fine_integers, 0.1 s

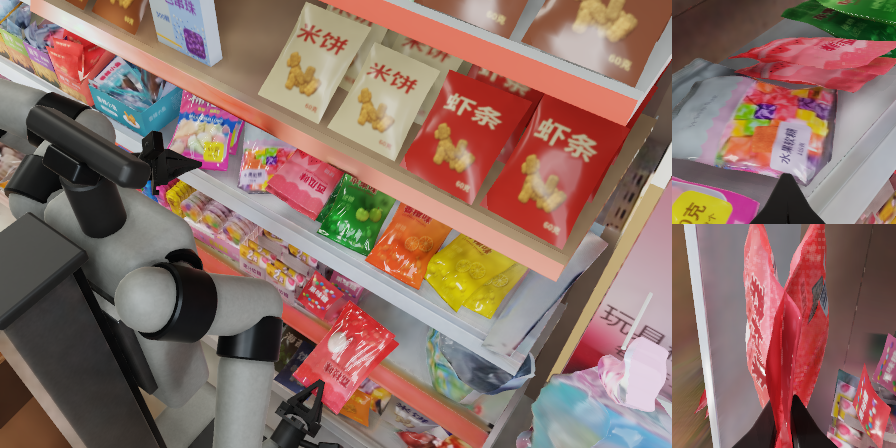R 187 -195 127, 95 4 32, 32 -5 -95, 5. L 320 221 392, 78 -59 -21, -62 -70 -34, 0. Camera -287 -585 1365, 51 38 -77, 60 -80 0
18686,-19474,12656,-10205,9172,-13609,479,31995,22057,39237,20268,-11084,18451,0

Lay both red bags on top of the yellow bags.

15845,-19525,17858,-9138,8473,-14556,0,32003,22044,39246,20274,-11080,18465,0
